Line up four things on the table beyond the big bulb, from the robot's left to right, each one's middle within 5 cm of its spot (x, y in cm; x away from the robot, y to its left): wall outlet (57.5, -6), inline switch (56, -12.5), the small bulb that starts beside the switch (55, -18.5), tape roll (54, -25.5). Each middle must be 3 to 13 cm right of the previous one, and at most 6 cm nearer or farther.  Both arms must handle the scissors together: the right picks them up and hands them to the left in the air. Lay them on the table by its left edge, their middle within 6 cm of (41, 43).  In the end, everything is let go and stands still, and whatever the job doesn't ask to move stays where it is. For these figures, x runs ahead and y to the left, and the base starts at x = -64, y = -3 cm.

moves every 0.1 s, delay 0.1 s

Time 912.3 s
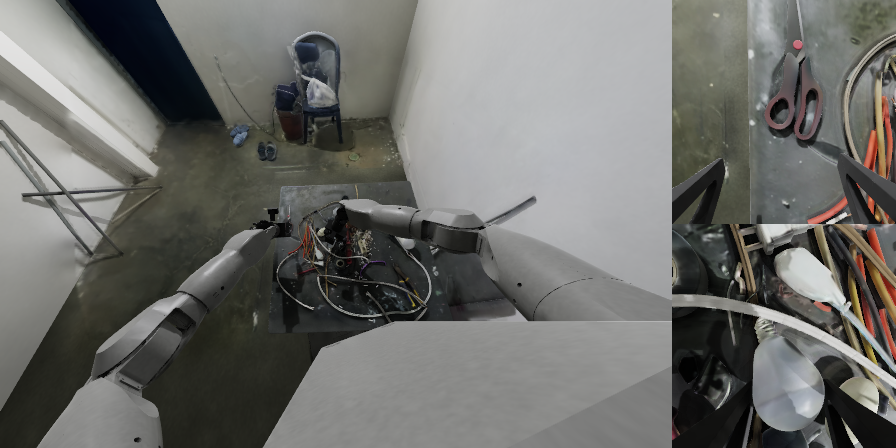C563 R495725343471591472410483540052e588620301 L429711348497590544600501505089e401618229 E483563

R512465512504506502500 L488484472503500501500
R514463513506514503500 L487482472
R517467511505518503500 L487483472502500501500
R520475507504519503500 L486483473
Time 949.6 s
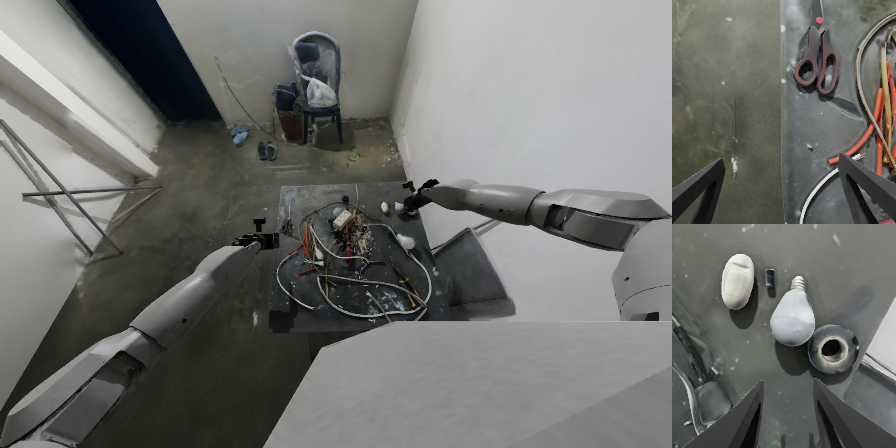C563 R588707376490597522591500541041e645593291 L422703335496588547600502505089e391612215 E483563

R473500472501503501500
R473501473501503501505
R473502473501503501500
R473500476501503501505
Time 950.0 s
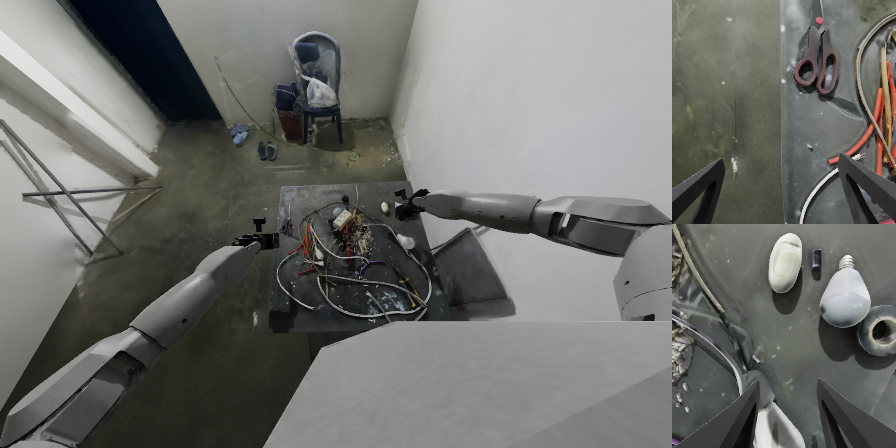C563 R578708366491597524593500536046e646595289 L422703335496588547600502505089e391612216 E483563

R471500475501503501500
R471500475501503501505
R469500474501503502500
R468501474501503502505
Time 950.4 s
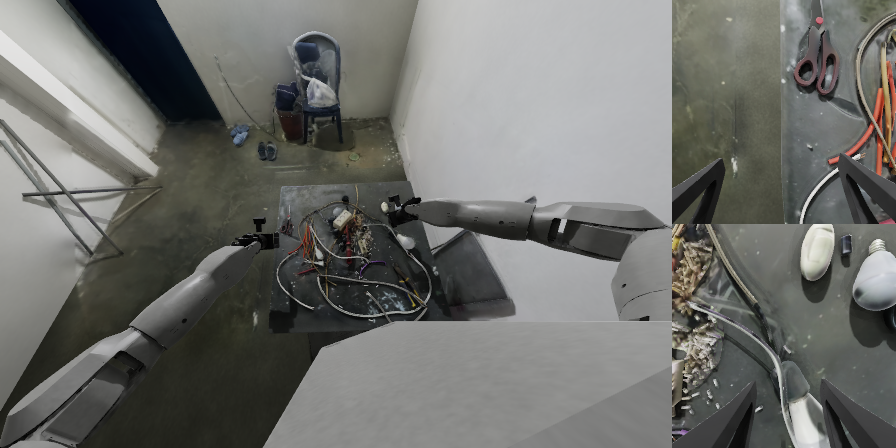C563 R569708358491596526595500532051e645597287 L422703335496588547600502505089e391612216 E483563

R470501474501503501500
R470501474501503501505e493516492
R469500474501503502500e492517491
R469505471500503502506
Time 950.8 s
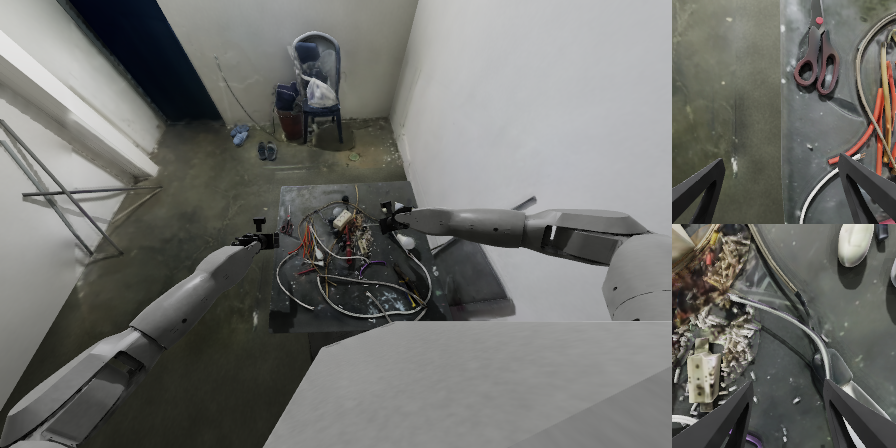C563 R556707350491595530596500526057e642603286 L422703335496588547600502505089e391612216 E483563

R471509470500503501500
R471512472500503501505
R470513474501503501500
R473514477
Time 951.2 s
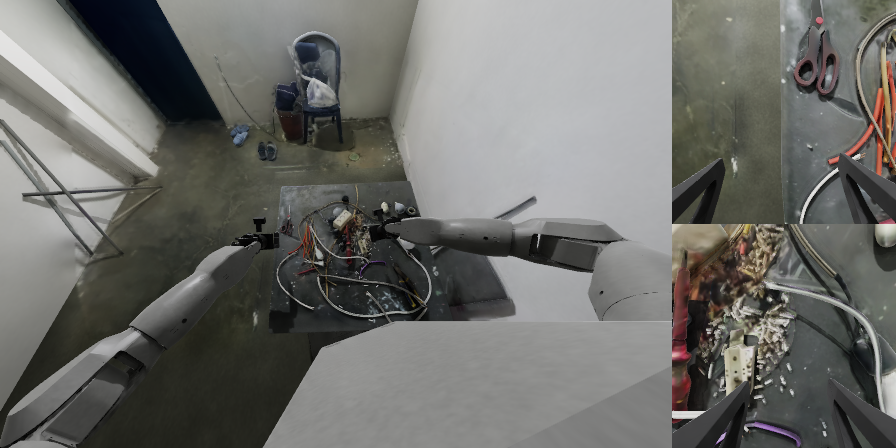C563 R547710342492594532598501522061e638609284 L422703335496588547600502505089e391612216 E483563

R477514480500501501500
R483512485500502500500
R492507493
R495507495
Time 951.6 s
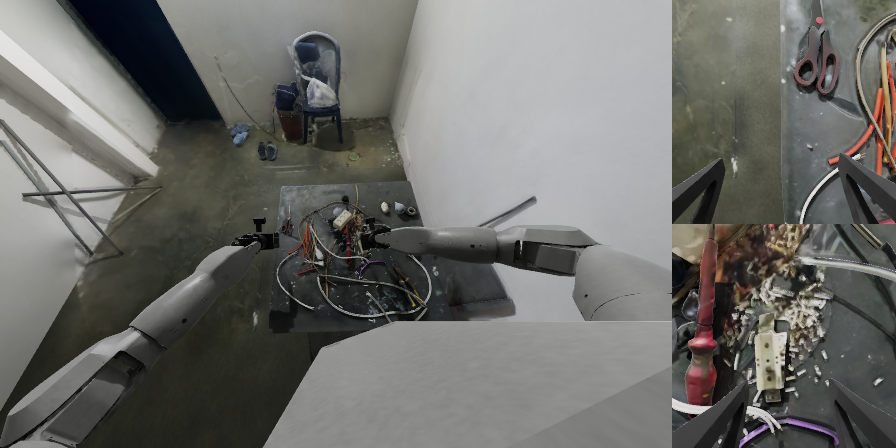C563 R538715335492595532598502521062e634614283 L422703335496588547600502505089e391612216 E483563

R494508495
R495509495501501500500
R495508494
R495506494
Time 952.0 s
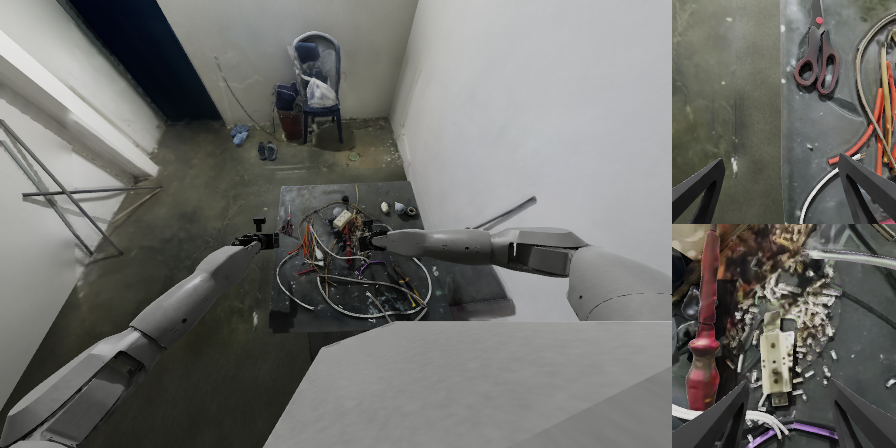C563 R537717334492594532598502520062e632616283 L422703335496588547600502505089e391612216 E483563

R497506496
R497505497
R497505496501501500500e496499504
R498504497e497498505
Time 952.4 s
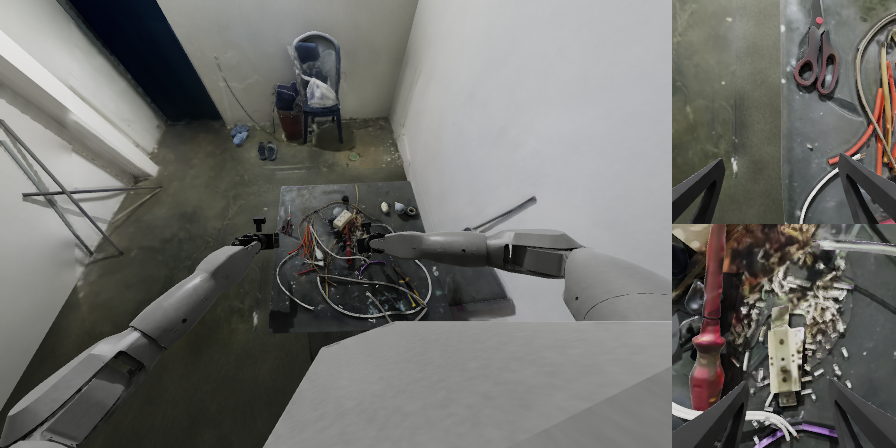C563 R536721331492594533598501520062e630617283 L422703335496588547600502505089e391612216 E483563

hold
R499497505
R499496506
R499498503
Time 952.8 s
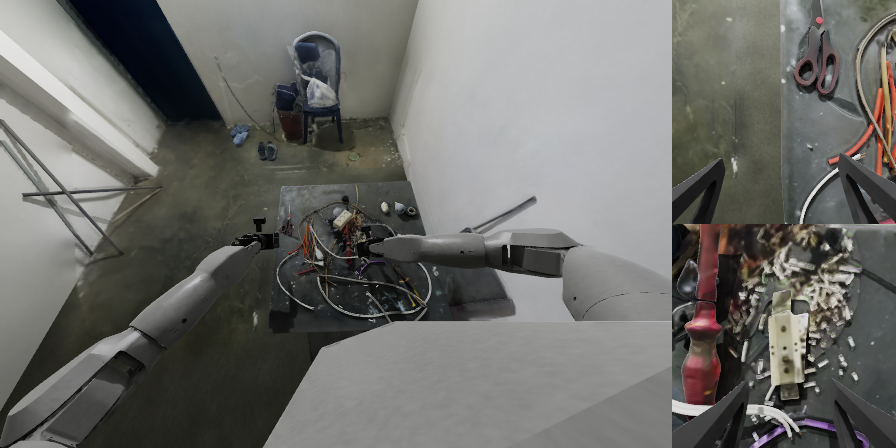C563 R536721331493594533598501520062e630617283 L422703335496588547600502505089e391612216 E483563

hold
hold
R499498501
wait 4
R500501502
R499503504
R499503503
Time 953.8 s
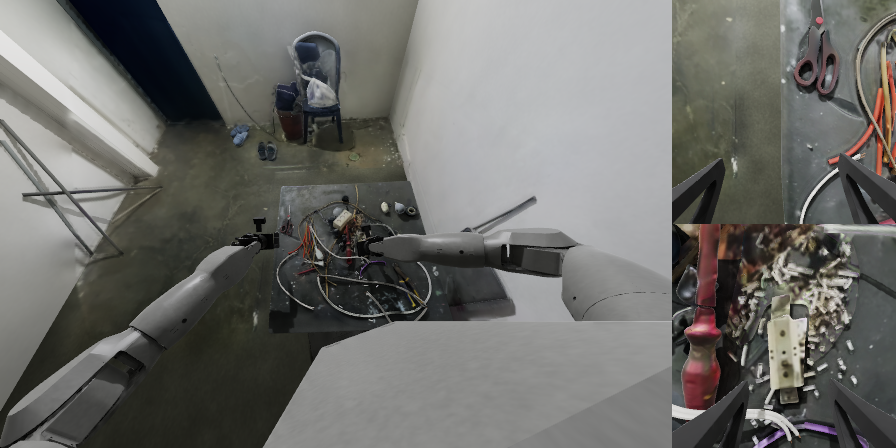C563 R536722332493594533598500519062e629617283 L422703335496588547600502505089e391612216 E483563

R497503503499500501495
R497504503499500501495
R498503504
R498503503
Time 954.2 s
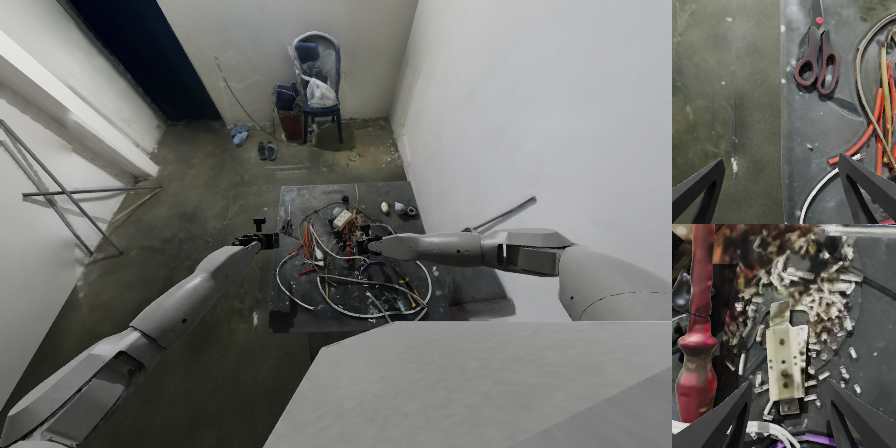C563 R535724333493594533598501519057e628618284 L422703335496588547600502505089e391612216 E483563

R498504503e495497506
R498504502e495497507
R498502506
R498504504
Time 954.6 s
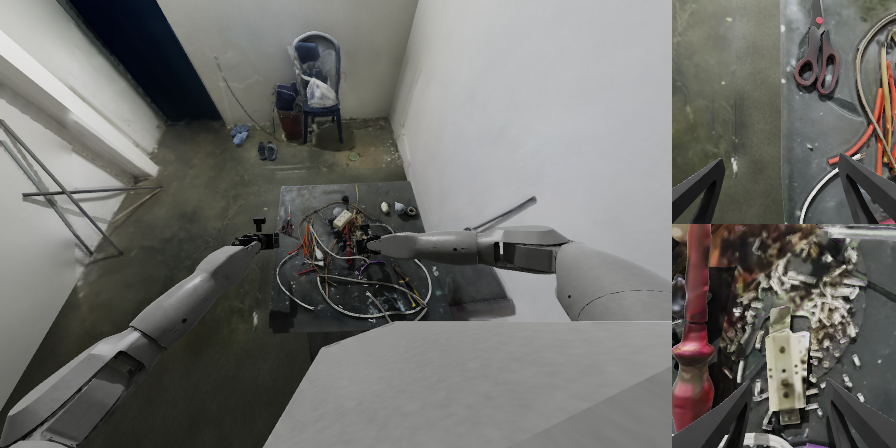C563 R535726335493594533598501519057e626618285 L422703335496588547600502505089e391612216 E483563

R499505502
R499505502
R498505502
R499504501
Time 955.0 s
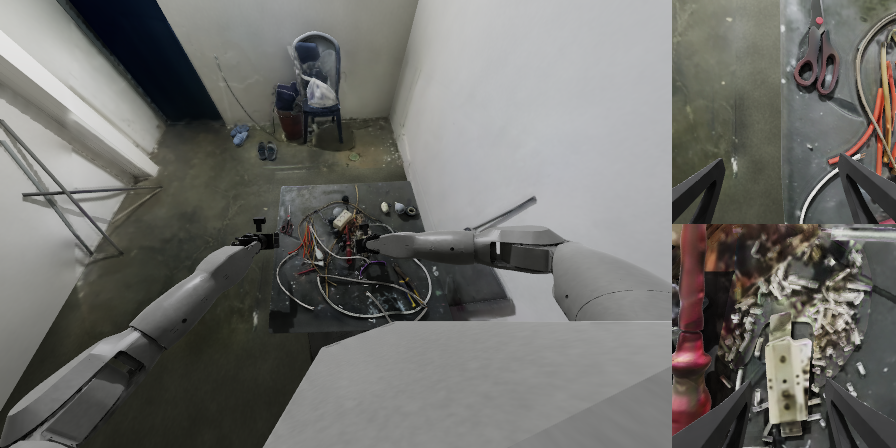C563 R535728336493594533598501518057e625619286 L422703335496588547600502505089e391612216 E483563

R499505501
R499506501
R499505501
R499502499500499500492
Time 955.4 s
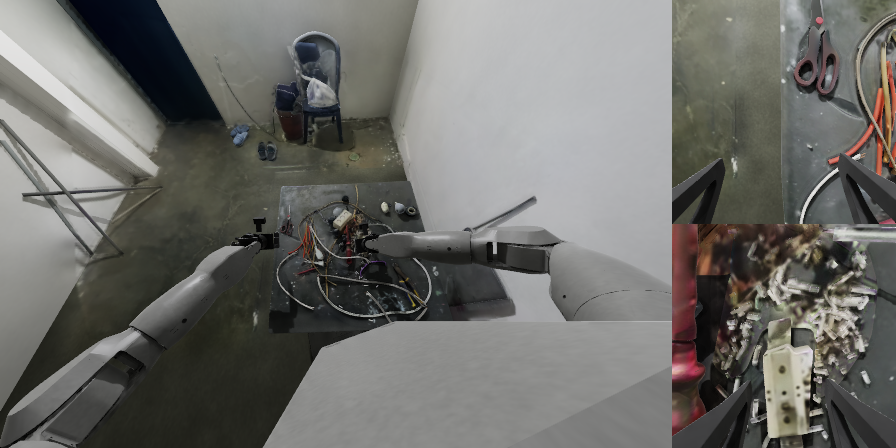C563 R534729337493594533598501518057e624619286 L422703335496588547600502505089e391612216 E483563

R499501499500499500492e498497504
R500500499500500500485e499496504
R499498501500500500485
R499498500500500500485
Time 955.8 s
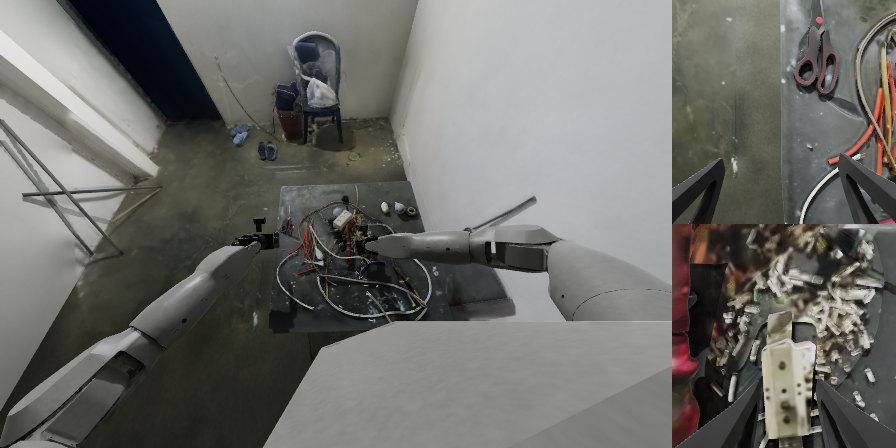C563 R535731336493594533598501519035e623619287 L422703335496588547600502505089e391612216 E483563

R499498501500500500485
R500499500500500500492
R500499500500500500485
R500499500500500500492
